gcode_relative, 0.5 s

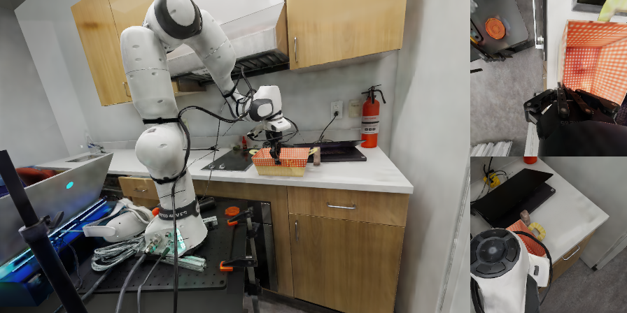R 360 332 279, 4 13 -99, 34 93 14, 3. Camera 268 -541 573, -11 96 -27, 99 8 -13

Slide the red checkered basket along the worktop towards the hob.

G91 G1 X-7.4 Y4.7 Z0.1 A0.0 B0.0 C0.0 S0.0
